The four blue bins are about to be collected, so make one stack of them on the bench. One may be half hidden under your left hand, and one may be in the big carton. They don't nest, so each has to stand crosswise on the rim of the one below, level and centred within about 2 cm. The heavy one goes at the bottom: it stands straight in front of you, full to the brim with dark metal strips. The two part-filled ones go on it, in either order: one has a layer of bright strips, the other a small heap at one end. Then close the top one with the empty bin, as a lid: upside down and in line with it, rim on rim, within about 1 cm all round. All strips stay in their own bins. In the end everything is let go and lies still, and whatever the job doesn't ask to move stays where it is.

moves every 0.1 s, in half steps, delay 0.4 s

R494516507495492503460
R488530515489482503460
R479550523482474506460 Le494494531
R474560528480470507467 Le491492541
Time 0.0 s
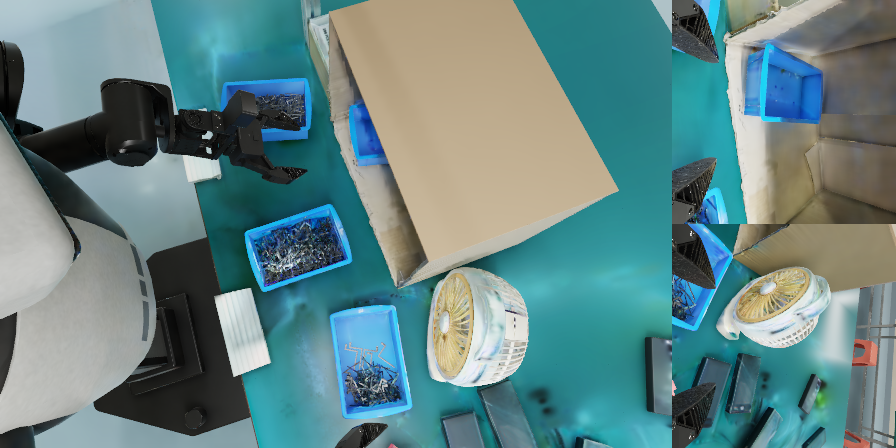C575 R529678208568560542553499415093e412667185 L488709344581557513516499401093e355662316

R471562530479468509482e501468428
R471560530479468509490e511466426
R471556530477466508500
R469556531478468506500 Le494490540
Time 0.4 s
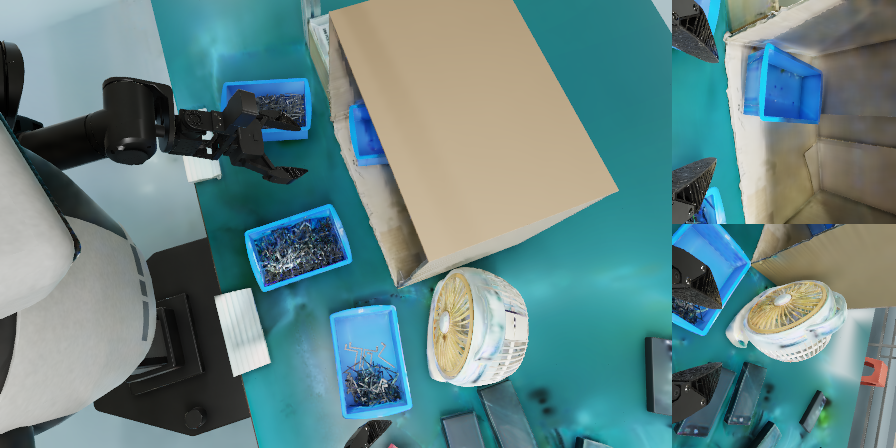C575 R526684212561565545564493424052e411665179 L489709344581556513516499401093e355661318

R470550534478468506500 Le492490545
R467548537477468508500
R469540537478466506500
R469538537478468506500
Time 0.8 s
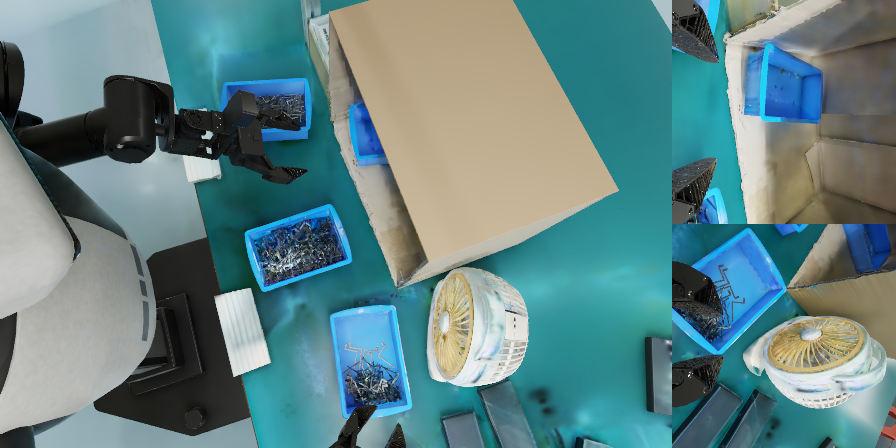C575 R521696218547575547580486442039e414659166 L489709344581557513516499401093e355661321

R470534535478468506500 L481502518500504506460e491486543
R469528537477468508500 L464504536502508515460e485478558
R473522530478472506500 L450504557506506518460
R478516527480476505500 L448500555506506518469
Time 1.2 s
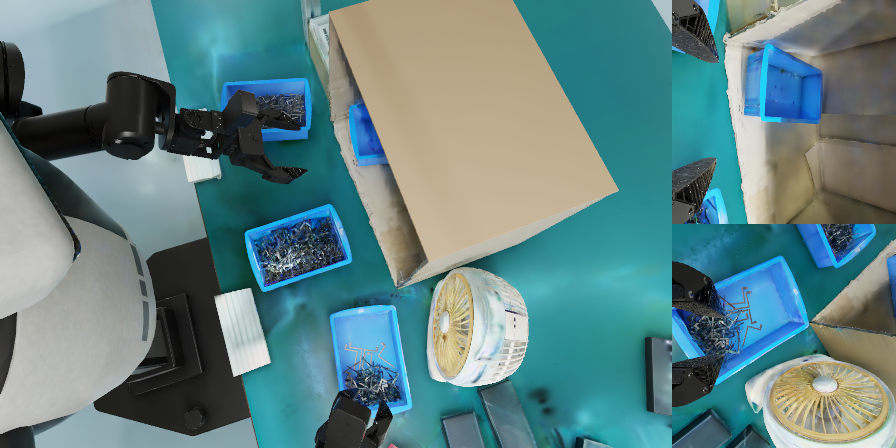C575 R515705225533584543592483464039e423654158 L488709344581557513516500401093e354660326

R482512522484480506500 L452504549506506516483
R484508521484482506500 L455500544505502514491
R485506517484484504500 L453504537502498515500
R488506515487484503500 L458502532503498513500
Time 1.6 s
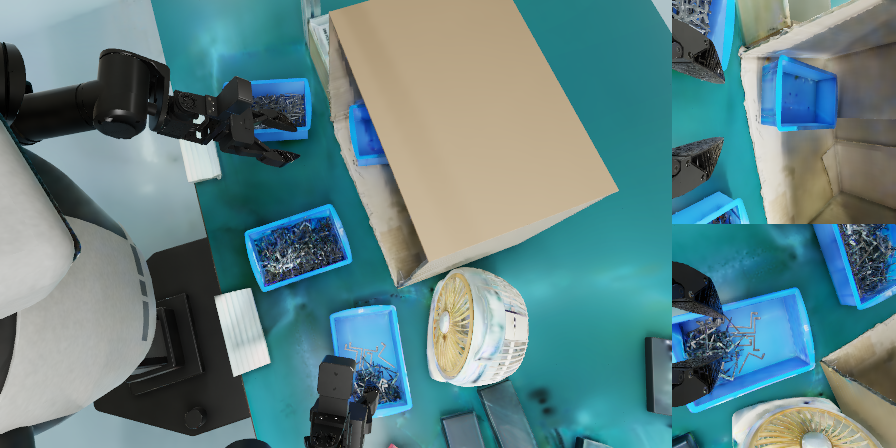C575 R508710231520592535598484486039e438650154 L481711350576565509511501401052e351656333

R491506512489488503500 L470500527504500509500
R497502505493494502500 L484498514
R497500505496494501500 L485498510501500504500
R497502503494494500500e510506511 L483500508500500506500
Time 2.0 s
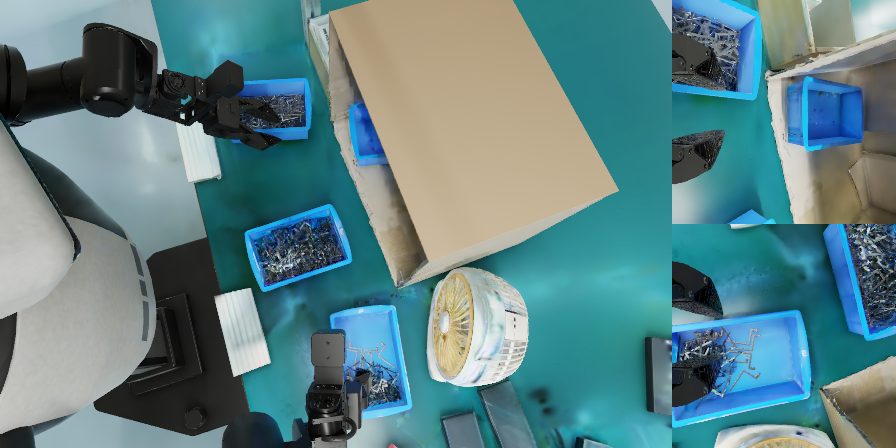C575 R504712235512596527599488499039e450648155 L471712358568572510510504401040e349653337

R495504503494494500500e509508513 L484500512
R494504507498496501500 L489498510501498502500
R497502505498496501500 L490498508501498504500
R498500506498496501500 L492498506
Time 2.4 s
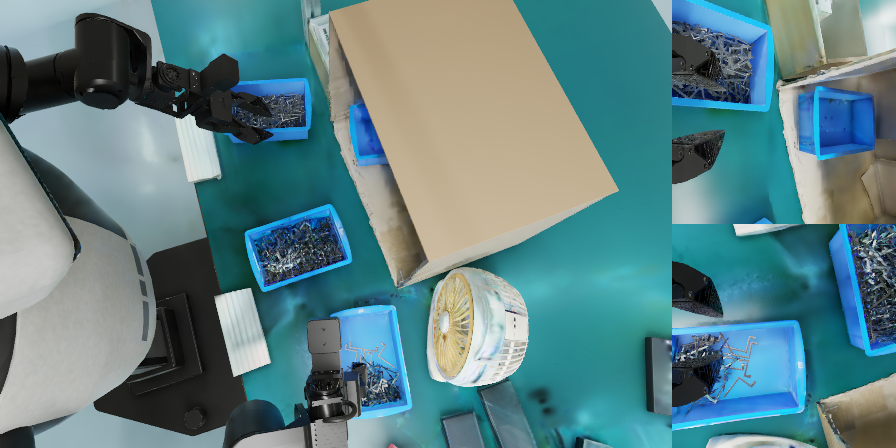C575 R503713236509597523599490505039e455648157 L466713361565575511510506401040e348651338

R498500506498498501500 L496494507
R499500504496498501500 L494496507499500502500
R499500504 L494498507
R501500504e496508507 L501496504
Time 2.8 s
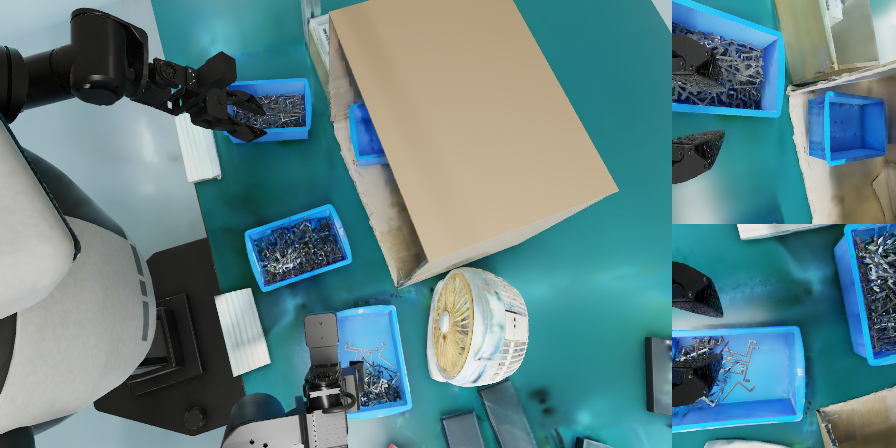C575 R502713236507598520599491509039e457648159 L463713362562578512511506401040e347651339

Re493508504 L503496503
L504496501
L504496501
L502496501
